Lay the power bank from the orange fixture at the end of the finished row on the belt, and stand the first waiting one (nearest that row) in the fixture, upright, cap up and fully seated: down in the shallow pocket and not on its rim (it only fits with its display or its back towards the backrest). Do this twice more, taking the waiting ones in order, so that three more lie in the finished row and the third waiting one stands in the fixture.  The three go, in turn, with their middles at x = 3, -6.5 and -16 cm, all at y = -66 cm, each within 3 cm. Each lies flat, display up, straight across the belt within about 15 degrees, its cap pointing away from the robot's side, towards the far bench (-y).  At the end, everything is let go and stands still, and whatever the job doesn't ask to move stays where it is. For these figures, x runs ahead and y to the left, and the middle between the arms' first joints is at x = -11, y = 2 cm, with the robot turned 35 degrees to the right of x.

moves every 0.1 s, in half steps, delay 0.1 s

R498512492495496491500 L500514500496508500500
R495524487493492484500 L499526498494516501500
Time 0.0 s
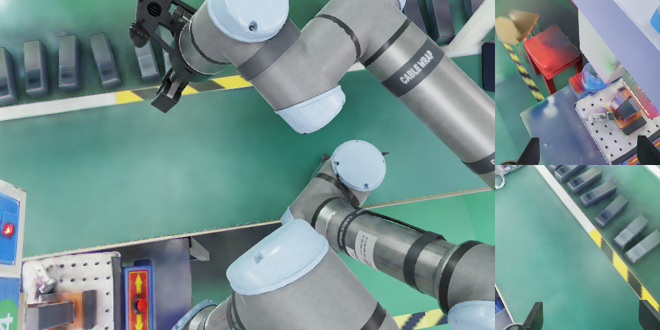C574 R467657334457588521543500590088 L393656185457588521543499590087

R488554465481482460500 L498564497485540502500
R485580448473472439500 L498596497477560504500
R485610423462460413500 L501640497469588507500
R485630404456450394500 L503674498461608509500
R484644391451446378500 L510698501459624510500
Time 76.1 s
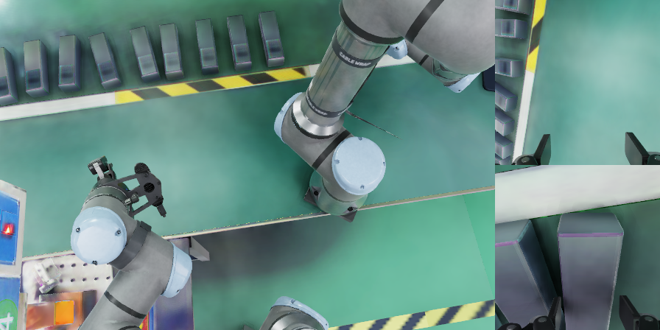C574 R607751433500591543400500500058 L428712303477584549537554424069

R499510498
R499508498
R499508498
R499508498
R499508498
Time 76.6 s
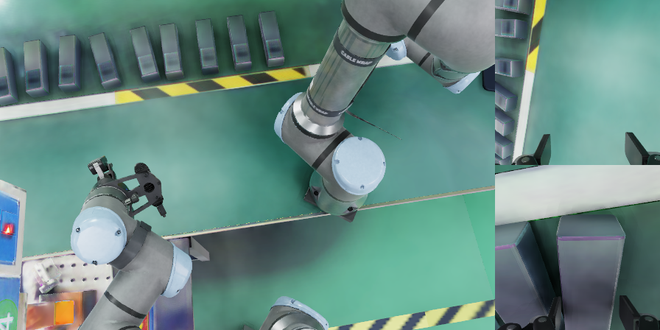C574 R607753433500591543400500500058 L428712303477584549537554424069

R499508498
R499510498
R496508498
R492506498
R489504497
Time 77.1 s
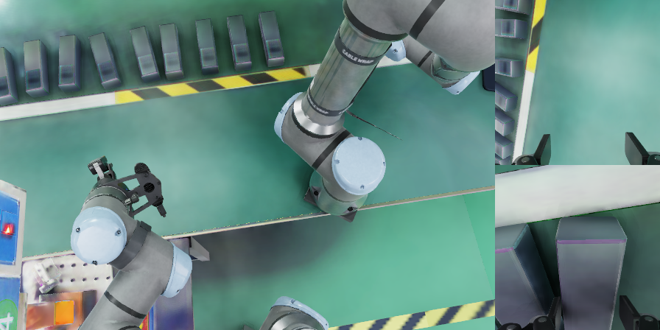C574 R607754433500591543400500500058 L428712303477584549537554424069

R487502498
R495502499
R500502500
R502506499
R502510499
R502514499
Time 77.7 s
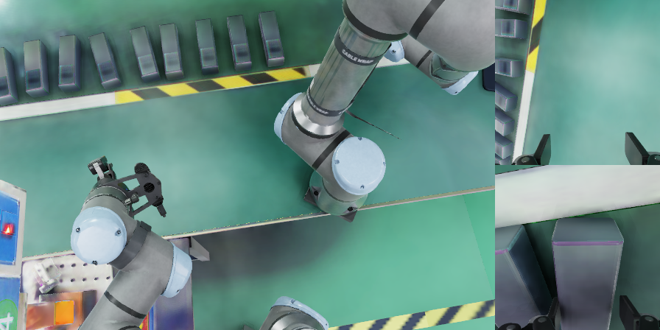C574 R606754433500591542400501500058 L428712303477584549537554424069

R502516499
R500514500
R499510498
R499506498
R499504498
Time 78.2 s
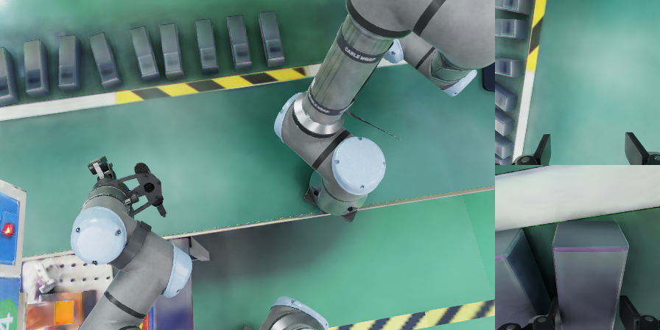C574 R606756433500591542400501500058 L428712303477584548537554424069

hold
hold
R502500499498500501460
R502500499498500501460
R503498498498500501460
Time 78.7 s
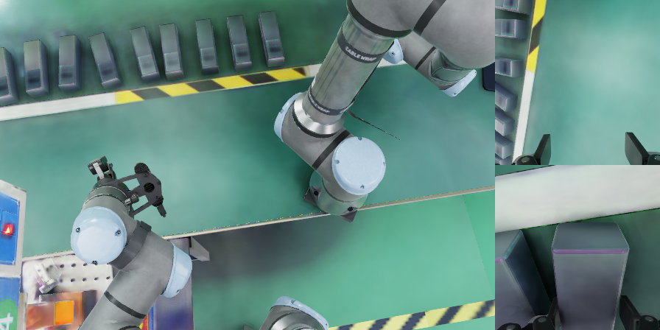C574 R606756433500591542400500500058 L428712303477584548537554424069

R504496500
R500490500500500500460
R500482500500500500460
R497458499502500499460
R496438500
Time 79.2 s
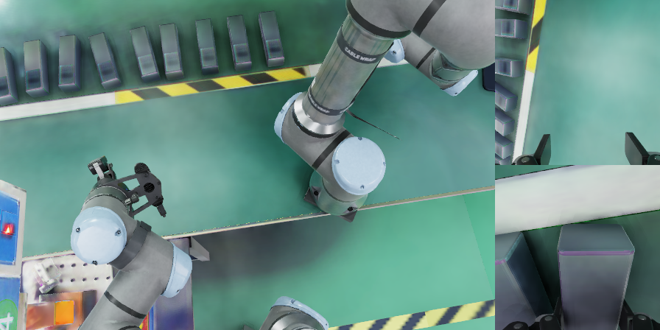C574 R606756433500591541400500500050 L428712303477584548537554424069

R454418485508490493490
R413404470512478488490
R361412450518464483490
R321422434519454477490
R298440422520448474490
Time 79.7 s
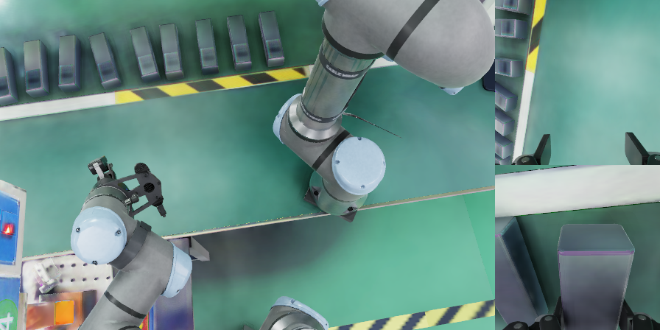C574 R600746430500590544400503495050 L428712303477584548537554424069

R284454414520444474490
R276464410517440474490
R274472406513438476490
R274478402508436479490
R275482399505436481490
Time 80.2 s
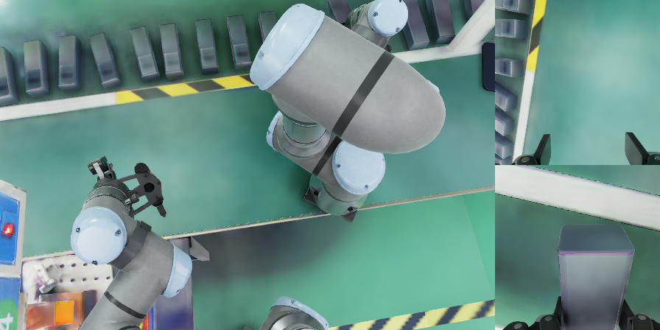C574 R565737417497585552408518465050 L428712303477584548537554424069

R276486393501434483490
R277488391500432484490
R278492385499430487490
R280494384501428490490
R281496379501424495490
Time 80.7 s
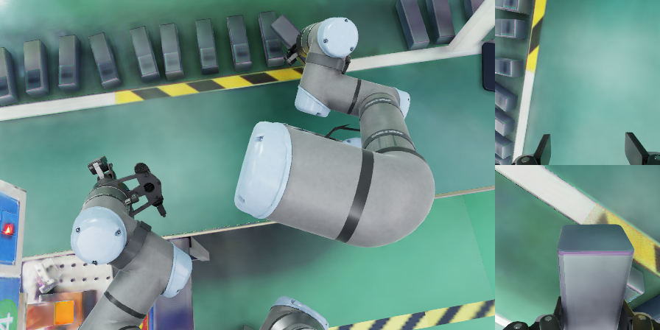C574 R531735402486585550428526436050 L428712303477584548537554424069

R283498378502424496490
R284500372504422500490
R286500367508422502490
R292498361511420507490
R297494353513420511490
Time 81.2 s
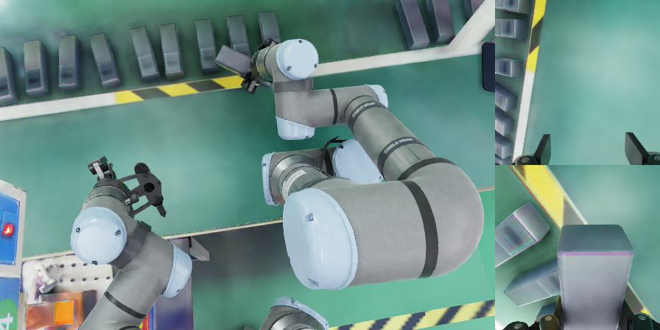C574 R498735383469585542459528413050 L428712303477584548537554424069

R300492344516420516490
R307490336517420520490
R310488329518418526490
R316486323519416533490
R323484316521414539490
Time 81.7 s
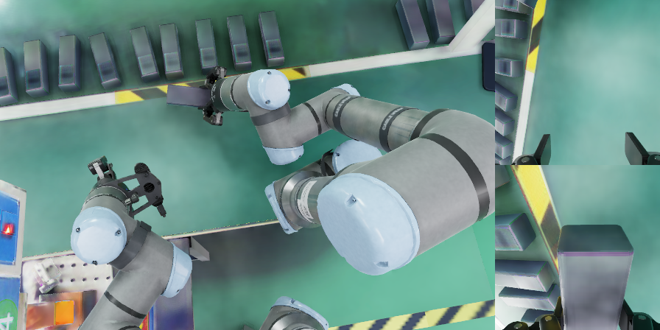C574 R468734361446578531495533406050 L428712303477584548537554424069

R329482311521412543490
R345478299521412548490
R359474291521412551490
R384464313517430544490
R406456337513446534490
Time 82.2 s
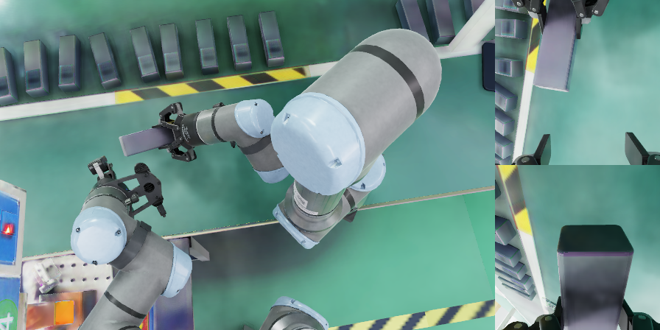C574 R442732332421561508527546415050 L428712303477584548537554424069

R433458379508466521490
R452460415504480511490
R468470447501490506490
R481480472
R489486486
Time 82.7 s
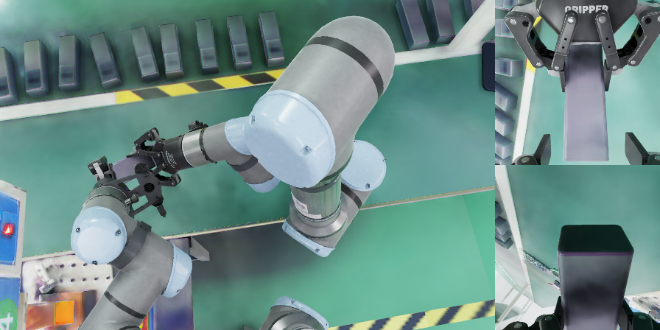C574 R432727315415552495537553423050 L428712303477584548537554424069

R493492492
R498494497
R499496498
R499496498
hold
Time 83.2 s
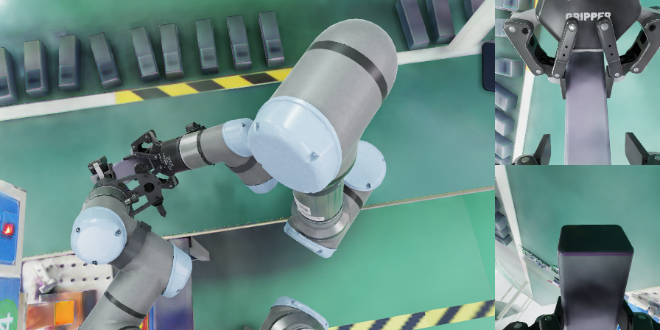C574 R431726314415552494537553423050 L428712303477584548537554424069

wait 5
L499508505497500499500
L494518510496498498500
L488538523495498499500
L483556534495498499500
L483560534
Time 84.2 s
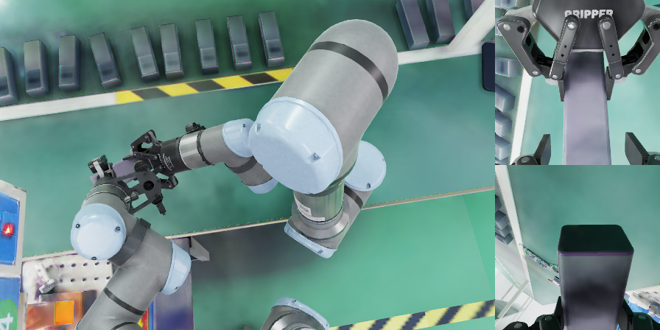C574 R431725313414551494537553424050 L428714304477585547537552423069

L483556531
L489540521497500499460
L494524513500500500460
L497510507500500500460
L499504503
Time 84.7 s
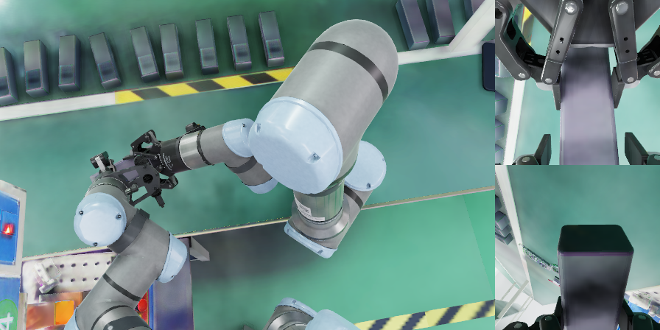C574 R431725313414551494537553424050 L426722308477586546538551423061

R500500500500500500521 L501500502500500500460
R502500499500500500521 L500498500500500500460
R509494499500500500521 L500498500500500500460
R515488498500500500521 L500498500500500500460
R532474495500500500520 L495496496
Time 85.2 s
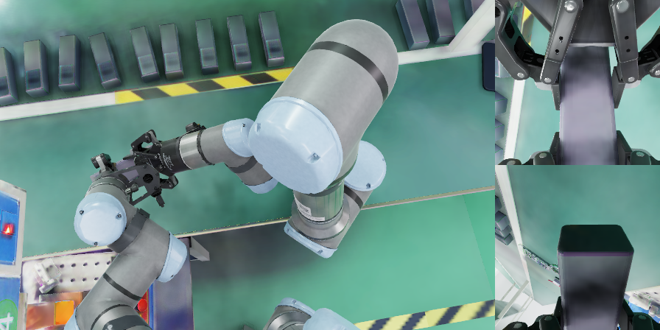C574 R431725314414552494537553424058 L425722308478586546538551423050

R545464497 L488494491
R546462496 L468488477
R544464495 L449484465499500503490
R531474498 L430490425491496531490
R520484498 L418496390480490561490
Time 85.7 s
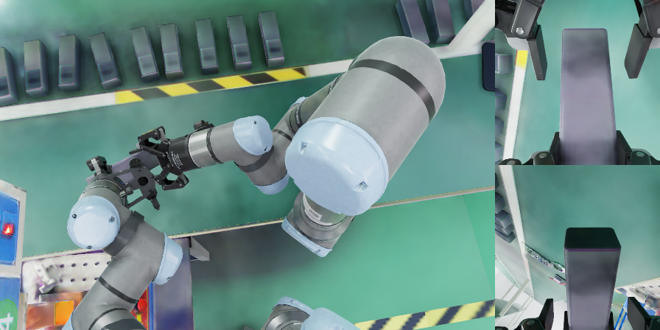C574 R437720313414551494537553424071 L422721306477586545538551423050

R511492498 L442500344465492586490
R506496499 L472500307452494603490
L508496290445496607490
L536492286441498605490
L532488288439496592490
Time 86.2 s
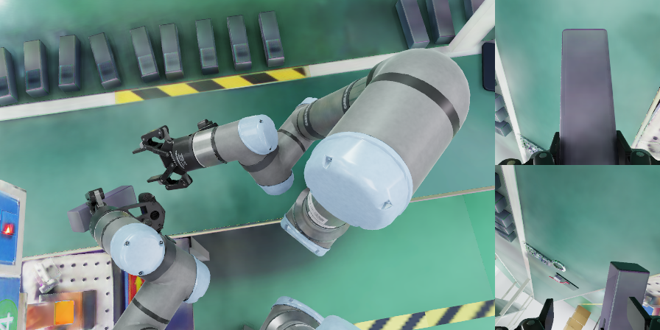C574 R439719313414551494537553424071 L415722283441575529518548414050

L520488291438494583490
L468500301433492563490
L419512309432490545490
L382526326436488529490
L361536341444488515490
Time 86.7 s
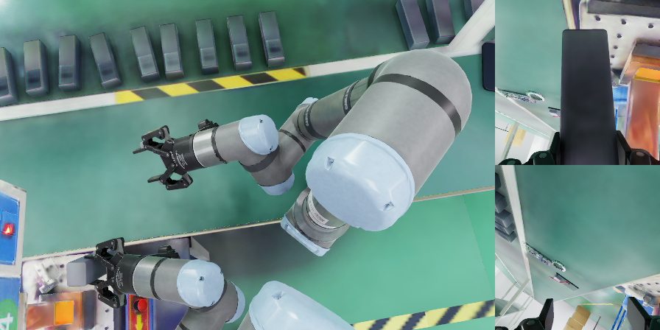C574 R439719313414552494537553424071 L413722253415551507505521402050

L371536372458490508490
L384532399472494503490
L413524428485496502490
L435516450491498501490
L458510469
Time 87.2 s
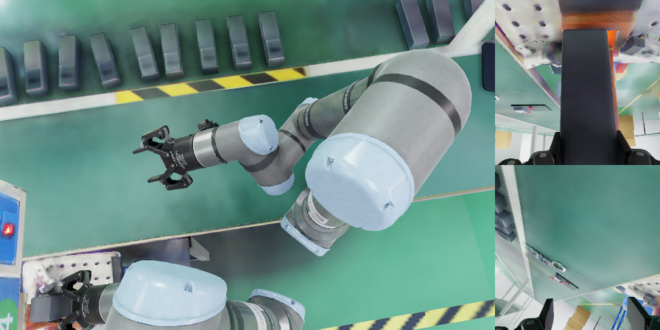C574 R439719313414552494537553424071 L395727235412547493509501400050

L475506482
L488502491
L494502494
L496500498
hold
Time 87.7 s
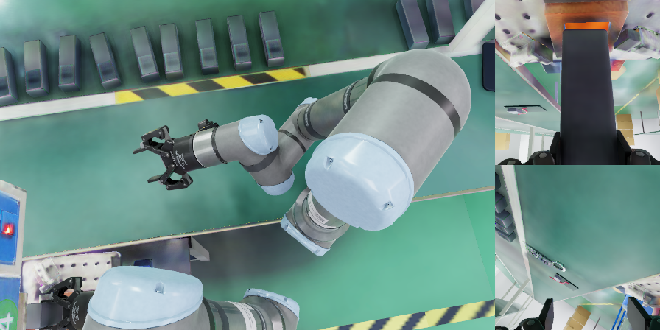C574 R439719313414552494537553424071 L391728233412547492509500400050

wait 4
L499502498
L496504498
L491508493503498501490
L486510492
L486516492
L487520494
L492522495
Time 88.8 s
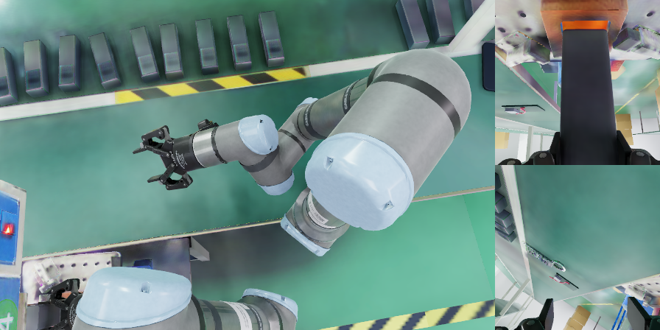C574 R439719313414552494537553424071 L389729231412547491510501401050

L495524496
L497522499
L499520498
L500514500
L500508500
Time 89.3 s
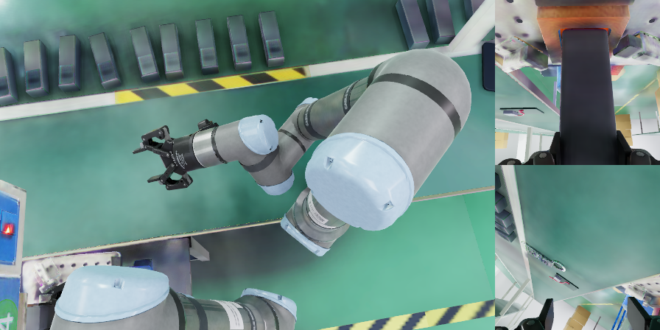C574 R439719313414552494537553424071 L388732231412547491510501401050

L500504500
hold
hold
hold
L501502502500500500537
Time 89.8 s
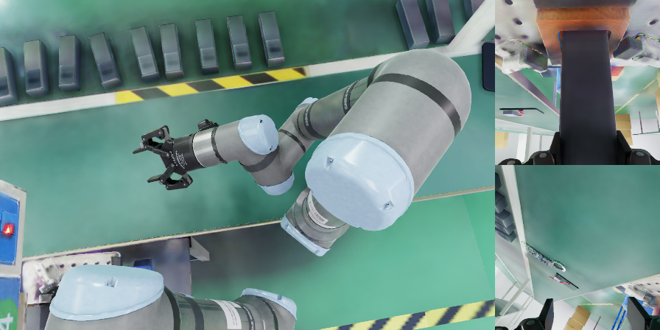C574 R439719313414552494537553424071 L388733231412546491510501401050

L503502501500500500537
L508500502500500500537
L515496502499500498537
L537488504499500498529
L555480507499500498513
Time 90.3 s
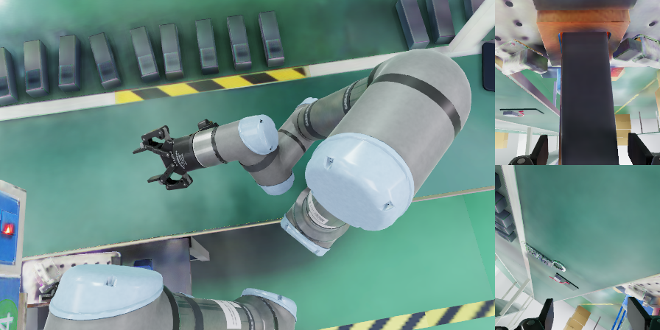C574 R439719313414552494537553424071 L389733231412547491510501401080

L571472506
L580470509500502500500
L571472506
L560476506
L541482503
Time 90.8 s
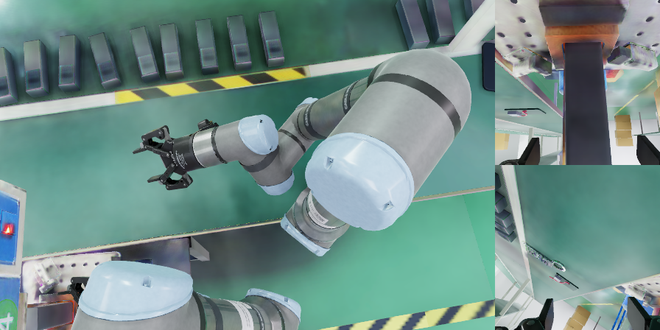C574 R439719313414552494537553424071 L399729232412547491510500400086

L527488503
L515494502
L508496502
L505498501
hold
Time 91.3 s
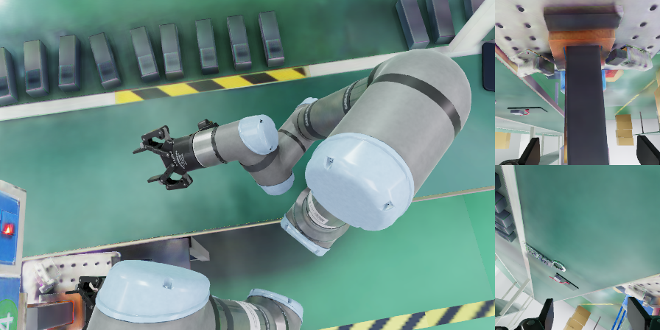C574 R439719313414552494537553424071 L403728232412547492510501400086

hold
hold
hold
hold
hold
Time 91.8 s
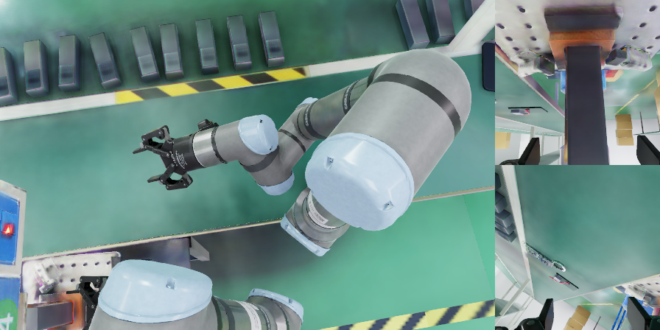C574 R439719313414552494537553424071 L403728232412547492510501400086

hold
hold
hold
hold
hold
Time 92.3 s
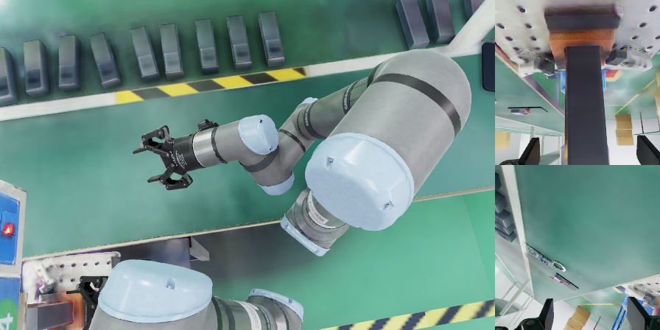C574 R439719313414552494537553424071 L403728232412547492510501400086

hold
hold
hold
hold
hold
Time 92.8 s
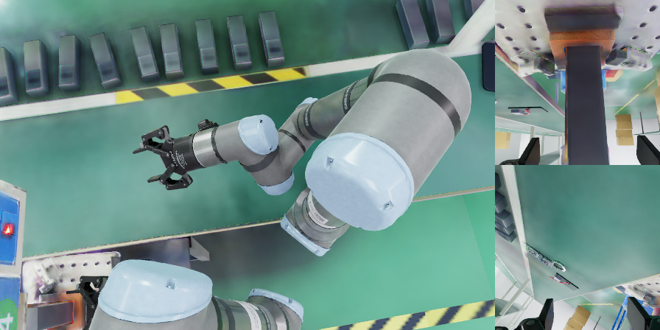C574 R439719313414552494537553424071 L403728232412547492509501400086

done
